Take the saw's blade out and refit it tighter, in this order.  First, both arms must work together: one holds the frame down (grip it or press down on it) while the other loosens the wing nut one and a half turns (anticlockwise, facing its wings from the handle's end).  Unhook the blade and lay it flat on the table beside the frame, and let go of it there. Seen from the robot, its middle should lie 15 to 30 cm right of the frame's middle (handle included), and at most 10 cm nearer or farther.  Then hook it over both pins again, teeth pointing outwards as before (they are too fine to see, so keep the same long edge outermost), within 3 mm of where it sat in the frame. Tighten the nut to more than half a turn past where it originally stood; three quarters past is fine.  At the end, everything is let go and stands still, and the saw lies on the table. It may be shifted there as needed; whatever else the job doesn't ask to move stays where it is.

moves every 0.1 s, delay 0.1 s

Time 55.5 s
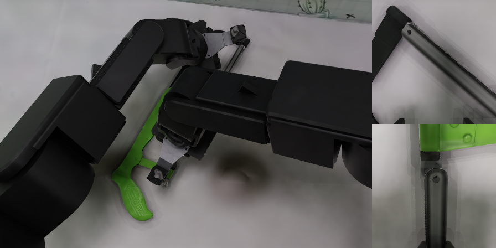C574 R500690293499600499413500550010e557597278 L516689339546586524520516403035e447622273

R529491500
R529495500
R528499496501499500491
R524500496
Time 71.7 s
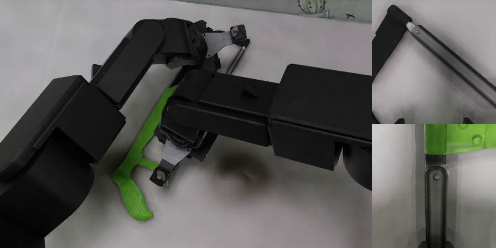C574 R500692293499600499414500550010e556599278 L516689339546586524520516403035e446622273

R499500500499500500531 L476489486497510494539
R500500501500500500525 L469488493498507494524
R501498501500500500505 L467495488497506495505
R502497500 L476496477497510493500
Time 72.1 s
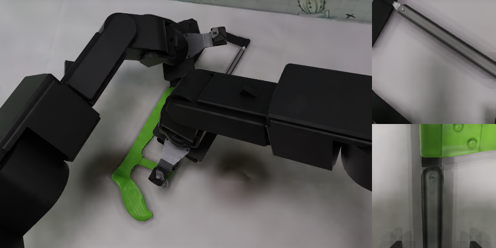C574 R499692293498600498414500551039e555599278 L507685335553584515509511401073e437622273

R502496500 L483496477498510492500
R501493500 L475500478497508494500
R501489501 L474501475497510494500
R500489500 L478502477497509494500
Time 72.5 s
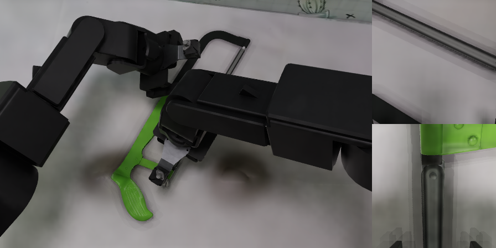C574 R500692293499600498414500551039e555599278 L500683326564577503496507400073e426623270

R500486502 L475506476497509497500
R500484501 L476506471497511495500
R499484501 L477507475497509496500
R495484492 L475509474496509497500
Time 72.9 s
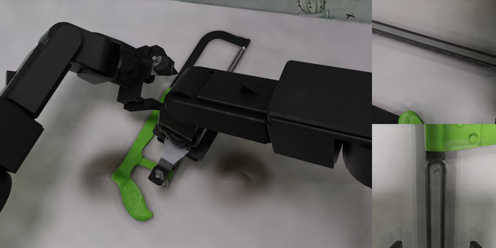C574 R500690293500600498414501551039e555598278 L492682317571570490482504402073e418623268

R492484482501500501500 L477507470497511495500
R492486480 L478506474497509496500
R491489479 L476509472497509496500e483490497
R490492481500499501500 L480510471497510496500e486488499
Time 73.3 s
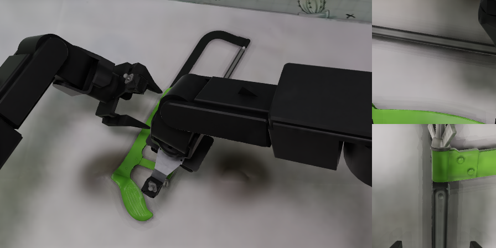C574 R497687287501600499414502551039e556597279 L484683307575562478470502405073e411622266

R491494481 L477511473498511499500
R493495486 L487500490500506499500
R493496486 L491500491500505499500
R492497486 L493502489499505497500
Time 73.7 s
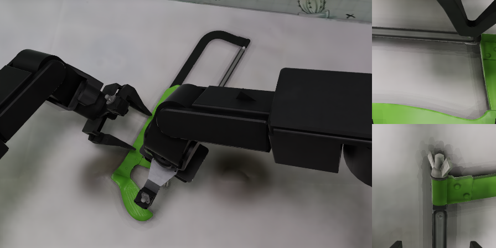C574 R495685283501600500414501552039e556597279 L479687298575558467460500408073e407619265

R492497484 L489506488499504499500
R493497485 L489506491499503500500
R494498487 L491505492499503500500
R494498488500498500500 L493505492500503500500
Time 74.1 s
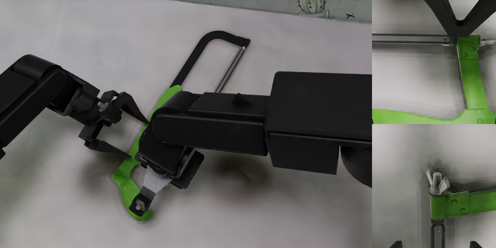C574 R493685280501600501414500551039e554597279 L476688294575554462455500411073e406619265

R494498487 L493503493500503500500
R494499486498497501500 L492503493499503500500e498494501
R495499487498498501500 L492504493500503500500
R496499490 L493502497
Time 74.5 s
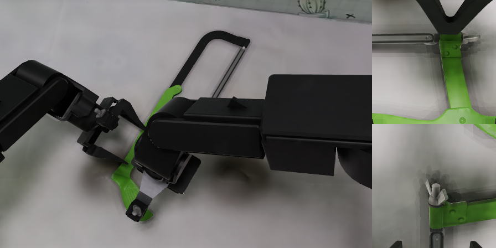C574 R492685279502600502414500551039e553597279 L475690291574552458451500413073e406618265

R496498490498498501500 L495499500
R497498491 L496499501
R498498492 L496499501
R498498492 L496500502
R498498492 L496500502
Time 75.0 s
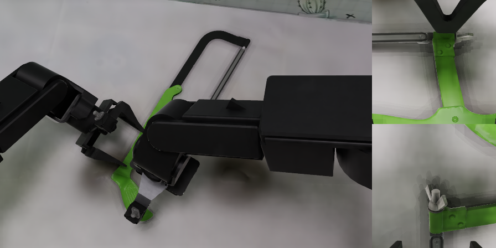C574 R492685278501600502414500551039e553597279 L475690290574552458451500413073e406618265

R499499495 L497499502
R499499497 L498500501
hold
hold
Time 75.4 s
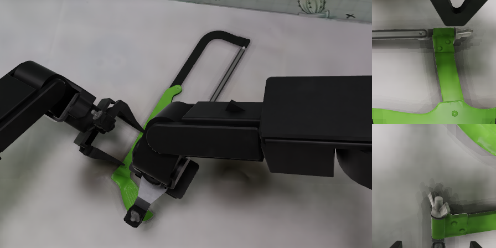C574 R491685276501600501413500550039e553597279 L474690291574553458451500413073e405617265

hold
hold
L500505499
L499508499
L499509499
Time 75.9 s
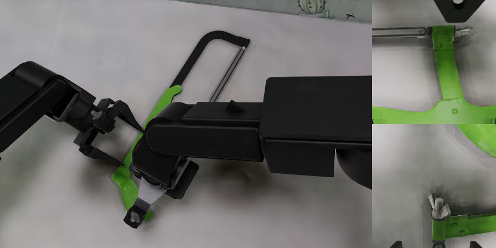C574 R491685276501600501413500550039e553597279 L474690291574553458450501413073e406617265

L499510499
L498511499
L499511499
L500512498
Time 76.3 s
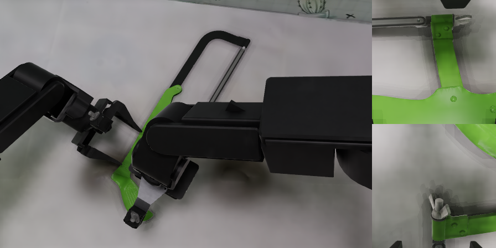C574 R491685276501600500413500550039e553597279 L472692292574554459450502413073e406617265

L502511497
L503509496
L504507495
L504506496
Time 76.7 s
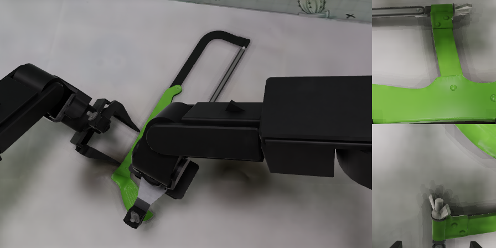C574 R491685276501600500413500550039e553597279 L471693292574554459451502413073e406618266

L505506496
L504506496
L504505496
L503504496
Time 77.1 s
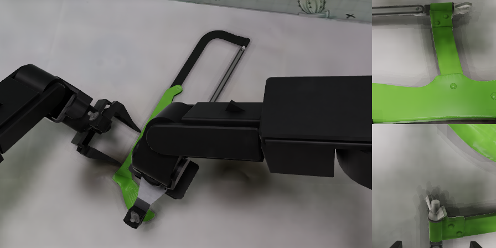C574 R491685276501600500413500550039e553597279 L472694292574553459451501413073e407618266

L501503498
hold
hold
hold
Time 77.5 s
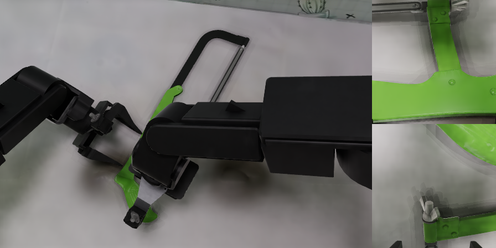C574 R491685276501600500413500550039e553597279 L472694291574553458451500413073e407619266

hold
L500499499
L500497500
L500492500
L500488500
L499482501
L500475502
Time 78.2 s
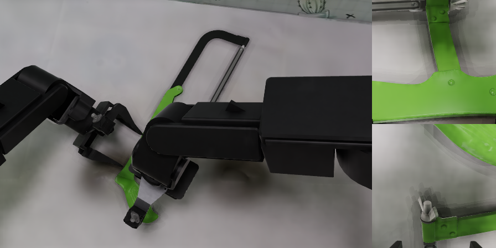C574 R491685276501600500413500550039e553597279 L472694290572554458450499413073e407619265

L497478505501499497500
L496484508502498498500
L497487508
L498487507
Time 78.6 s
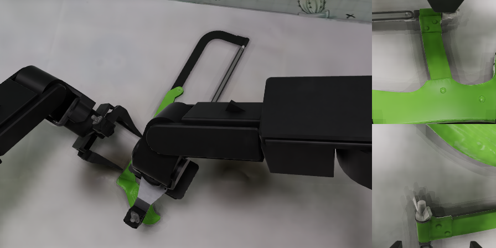C574 R491685276501600500413500550039e553597279 L473692289572554457450498413073e405618265

L497488507
L496489507
L497490507
L499492505
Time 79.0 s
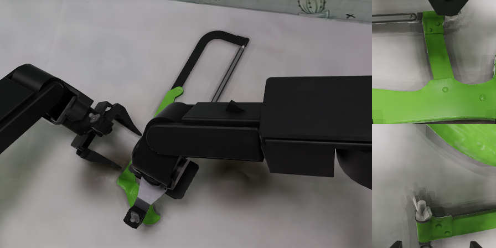C574 R491685276501600500413500550039e553597279 L472690290573554458451499413073e404617265

L500496501
L500499500
hold
hold
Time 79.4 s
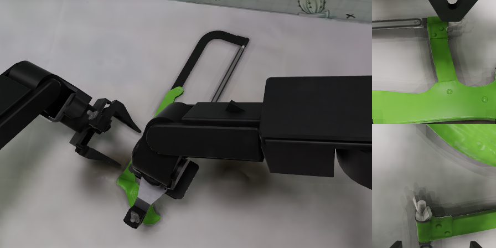C574 R491685276501600500413500550039e553597279 L472689291574553458451500413073e404617265

hold
R503500499500499500500 L503501499
R504500498500498500500 L506503497500498500500
R505500498 L508503495
R507501500501498500500 L508505492499499499500
R508501500 L507508489
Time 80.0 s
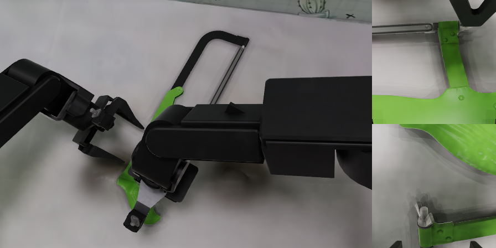C574 R491684274500600500412500548039e553597279 L474688292575554461453502412073e404617264

R509501500500499499500 L507508490498499499500
R507501499 L507506492
R506501501 L504505493
R505501502 L503504494
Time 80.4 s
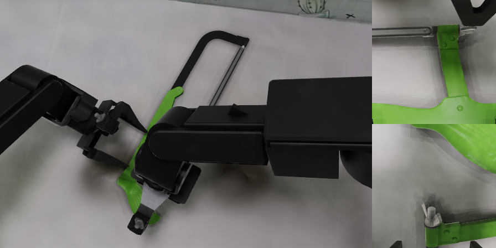C574 R492684274500600500411500546039e554597279 L476689290575554462454501411073e403619263

R505501503 L503504494
R505501503 L502504495
R505501503 L502504495
R504501503 L502504496
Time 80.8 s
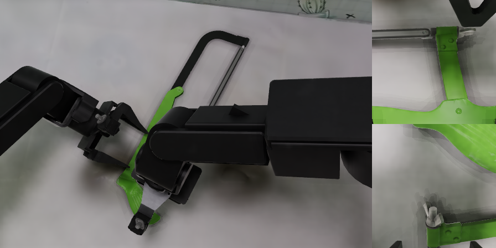C574 R492684274500600500412500547039e554597279 L476689290575553462454501411073e403619263

R503500501 L501502497
L501502498
hold
hold
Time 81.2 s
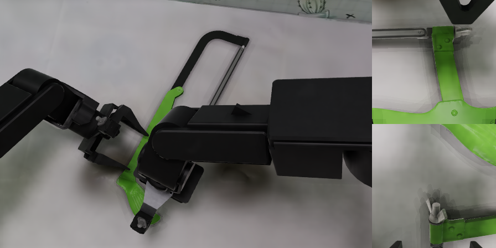C574 R493684274500600500412500547039e555597279 L476690289575553461454500411073e403620263

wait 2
L501504499
L501507498
L501506498
L500506499
L499507501
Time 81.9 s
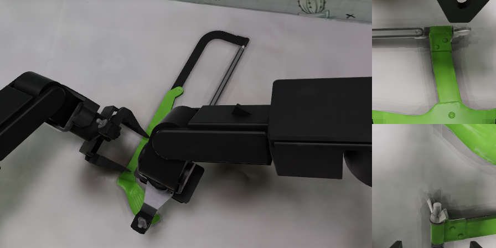C574 R493685274500600500412500547039e555597279 L476691288576552461454501411073e403621262

L498510501
L498511500
L498511500
L498511500
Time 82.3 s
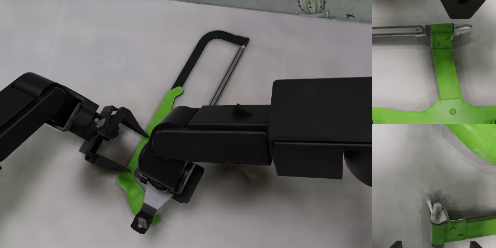C574 R493685274501600500412500547039e555597279 L476692288577551461454501411073e404621262

L498511499500499503500
L498510499500500503500
L498509498
L498509498
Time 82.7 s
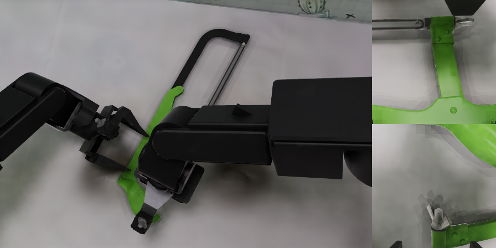C574 R493685274501600500412500547039e555597279 L476692289577551462455501411073e404621262

L498509498
L498509498
L498509498
L498509498
L498509498
L498509498
L498509498
L498509498
R491498500500493500461 L498509498
R484497500500488500461 L498509498
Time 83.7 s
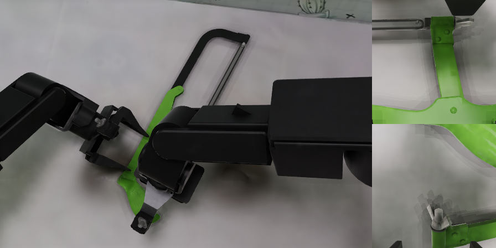C574 R494685274501600500411501545032e555597279 L476692289577551462455501411073e404621263

R477495501501489501476 L498509498
R478499500501494502500 L498509498
R485503502 L498509498
R491505503 L498509498
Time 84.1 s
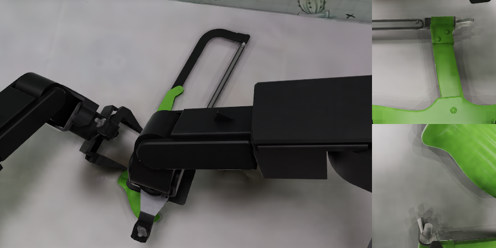C574 R490685272501600500405501533000e550597279 L476692289577551462455501411073e404621263

R492507502 L498509498
R492508501 L498509498
R492508502 L498509498
R492508501 L498509498
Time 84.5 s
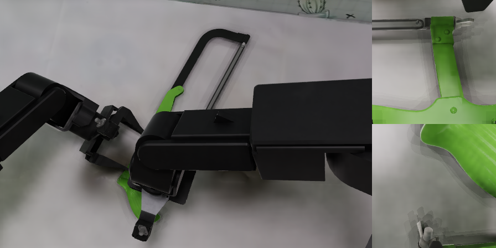C574 R490687272502600500406502533000e550599279 L476692289577551462455501411073e404621263

R492507501 L498509498
R491504501 L498509498
R492502502 L498509498
R492501502 L498509498
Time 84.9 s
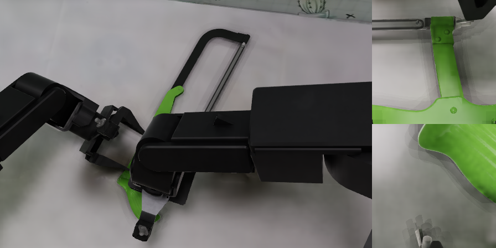C574 R490689272501600500406501533000e550600278 L476692289577551462455501411073e404621263

R492501502 L498509498
R492501502 L498509498
R494501501 L498509498
R497501501 L498509498
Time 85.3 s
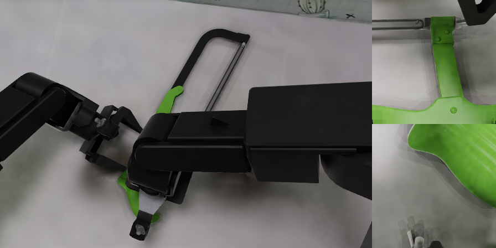C574 R489689273501600500406501533000e549601278 L476692289577551462455501411073e404621263

L498509498
L498508498
L498509498
L498509498
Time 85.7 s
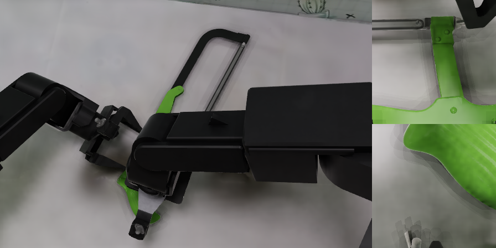C574 R489689273501600500406501533000e549601278 L476692289577551462455501411073e404621263

L498509498
L498509498
R498501501 L498509498
R497501501 L498509498
R498501501 L498509498
L498509498
L498509498
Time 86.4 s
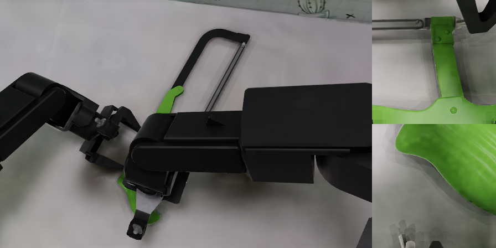C574 R488690273501600500406501533000e548601278 L476692289577551462455501411073e404621263

L498509498
L498509498
L498509498
L498509498
L498509498
L498509498
L498509498
L498509498
L498509498
L498509498
R500500500500501500540 L498509498
R500500500500501500540 L498509498
R501500500500501500539 L498509498
R503501499500500499519 L496509498500500503500
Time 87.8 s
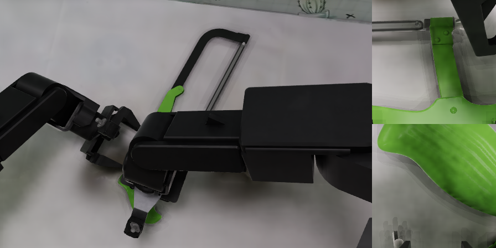C574 R486689274499600501406499535035e548601278 L477692289577550461455501411073e404621263

R503501498500500499506 L496508498500499503500
R502501498 L496508498
R502502498 L496508498
R502501498 L496508498
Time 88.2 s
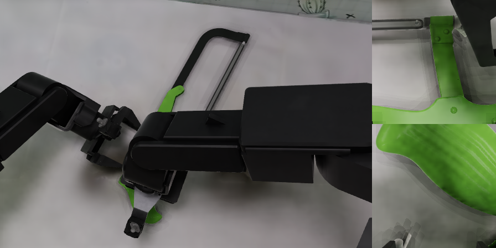C574 R487689274500600501406499535047e548601278 L477692289577551462455501411074e404621263

L496508498
L496508498
R500503499 L496508498
R500506500 L496508498
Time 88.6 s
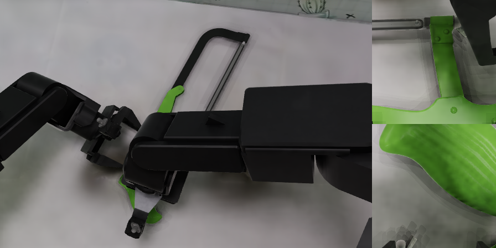C574 R487689274500600501406500535047e548601278 L477692289577551462455501411074e404621263

R500507499 L496508498
R501505500 L496508498
R501503502 L495508498
R500501503 L496508498
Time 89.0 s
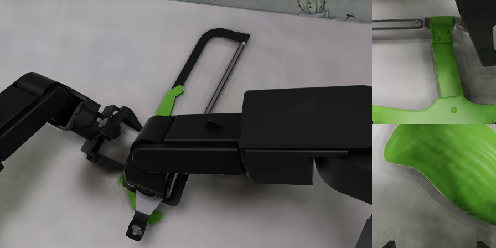C574 R487691273500600500406500534047e548602278 L477692289577551462455501411074e404621263

R500501503 L496508498
R500501503 L495508498
R500501503 L495508498
R500501503 L495508498
R500501503 L495508498
L496508498
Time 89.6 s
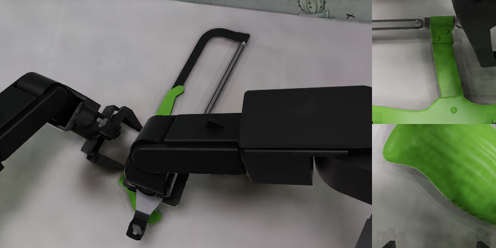C574 R487691273501600500406501534047e548602278 L477692289577551462455501411074e404621263

L496508498
L496508498
L496508498
L495508498
L496508498
L496508498
R500496500500500500505 L496508498
R500492500500500500505 L496508498
R499493501 L495508498
R499494499 L496508498
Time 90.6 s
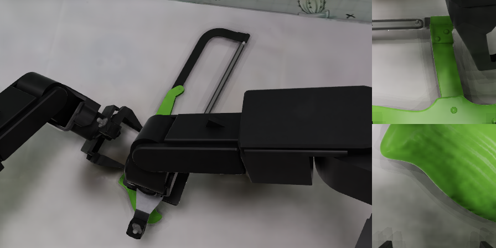C574 R488691273501600501406501535051e548603278 L477692289577551462455501411074e404621263

R499496500 L495508498
R499498500 L496508498
R499500500 L495508498
R499500500 L495508498
L496508498
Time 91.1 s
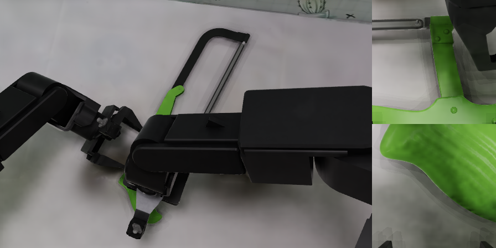C574 R488691274501600501406501535051e548603278 L477692289577551462455501411074e404621263

L495508498
R499499498 L496508498
R499499498 L496508498
R499499498 L495508498
R499499498 L496508498
L495508498
L495508498
L496508498
L496508498
L495508498
L495508498
L496508498
R500501501500500500495 L495508498
R500503500500500500495 L496508498
R500504500500500500492 L496508498
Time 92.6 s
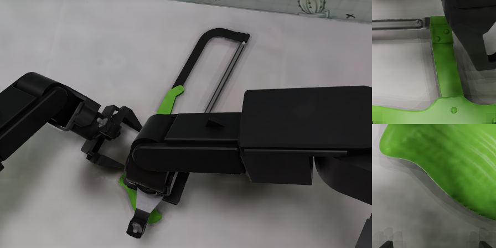C574 R488691274501600501406501535048e548603278 L477692289577551462455501411074e404621263

R499505500500500501493 L495508498
R499508500500500501495 L496508498
R497510500 L495509497
R497508500 L495509497
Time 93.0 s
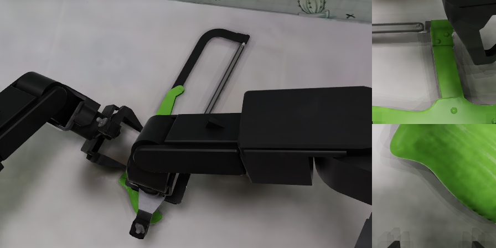C574 R489692273502600500406502533042e548603278 L477692289577551462455501411074e404621263

R497506500 L495510497
R499506499 L495510497
R501506498 L495510497
R501497498 L495510497
R501489498 L495510497
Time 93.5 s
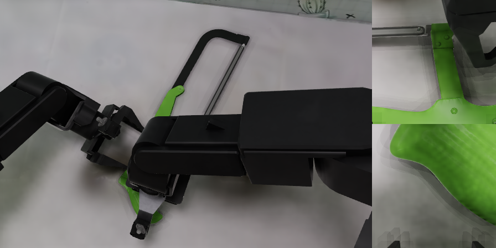C574 R489693273502600501406501533041e548603278 L477692289577551462455501411074e404621263

R499482501 L495510497
R498477502 L495510497
R499483505 L496508496
R499491504 L495509496
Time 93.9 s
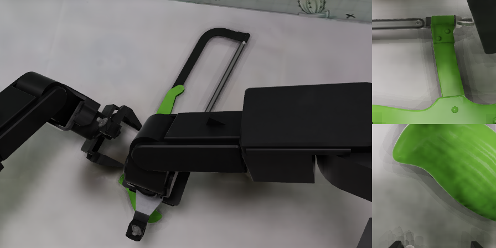C574 R488688273501600500406501535040e548601278 L477692289577551462455502411074e404621263

R501496501 L495508496
R501497500 L496508496
R501497500 L496508496
R501497500 L495508496
R501497501 L496508496
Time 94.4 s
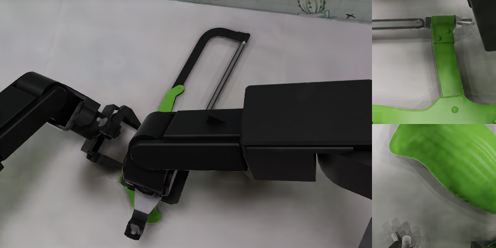C574 R487687273501600501406500534040e548600279 L477692289577551462455502411074e404621263

R502498502 L496508496
R502499502 L496508496
R501499502 L496508496
L496508496
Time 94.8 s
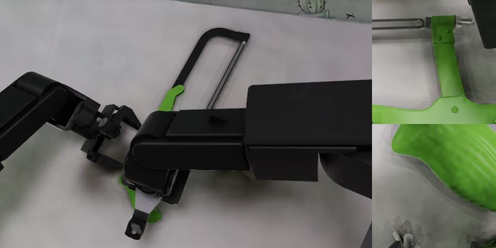C574 R488687273500600500406500535040e549600279 L477692289577551462455502411074e404621263

L496508496
L495508496
L496508496
L495508496
R501500502500499500510 L496508496
R501499503500499500510 L496508496
R501503503501500500506 L495508496
R501507502 L496508496
R502510501 L496508496
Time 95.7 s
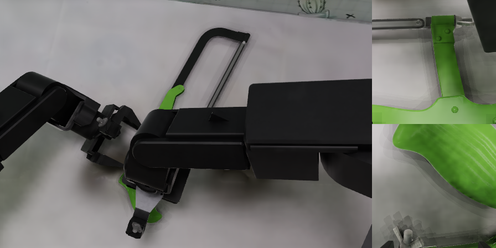C574 R488687274500600501406500534049e549599279 L477692289577551462455502411074e404621263

R503509500 L496508496
R503512498 L495508496
R502513498 L496508496
R502514498 L496508496
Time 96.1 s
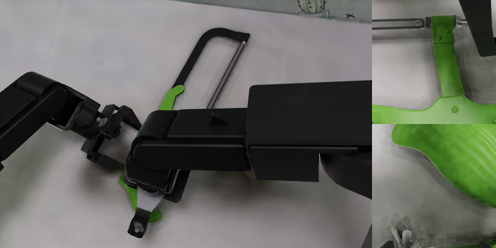C574 R488688274500600501405499533049e549600279 L477692289577551462455502411074e404621263

R502511499 L496508496
R502508501 L495508496
R502507501 L495508496
R502507502 L495509496
